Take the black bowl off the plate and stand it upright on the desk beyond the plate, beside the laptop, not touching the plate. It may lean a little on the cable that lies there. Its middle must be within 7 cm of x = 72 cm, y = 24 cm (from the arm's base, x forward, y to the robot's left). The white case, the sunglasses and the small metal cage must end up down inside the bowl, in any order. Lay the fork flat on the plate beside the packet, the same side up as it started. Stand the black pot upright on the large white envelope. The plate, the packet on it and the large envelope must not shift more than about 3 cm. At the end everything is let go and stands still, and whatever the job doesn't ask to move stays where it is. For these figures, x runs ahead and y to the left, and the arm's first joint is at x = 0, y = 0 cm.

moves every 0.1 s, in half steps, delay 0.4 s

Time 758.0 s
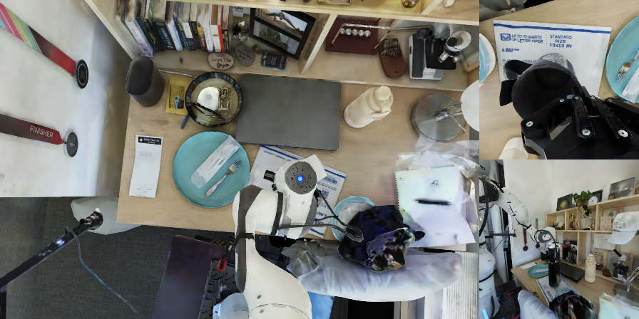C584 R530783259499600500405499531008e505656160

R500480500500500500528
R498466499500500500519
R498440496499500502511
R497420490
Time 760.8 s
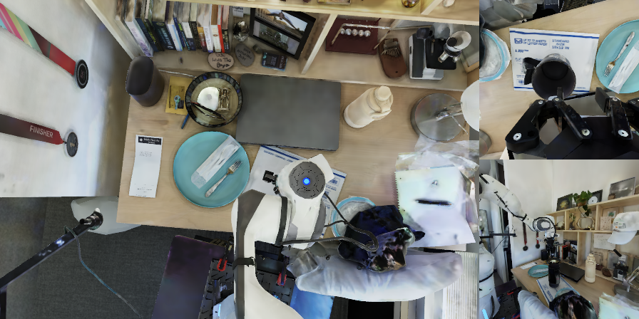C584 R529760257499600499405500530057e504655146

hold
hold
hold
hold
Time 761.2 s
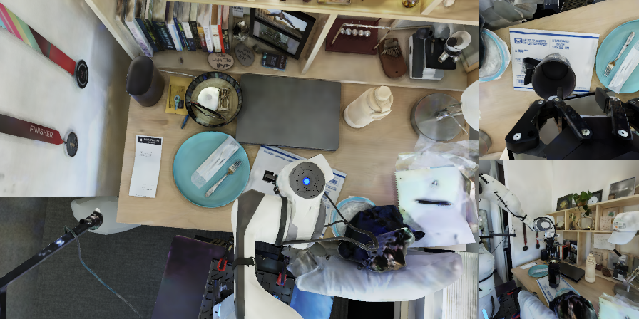C584 R529760257499600499405500530057e504655146

done
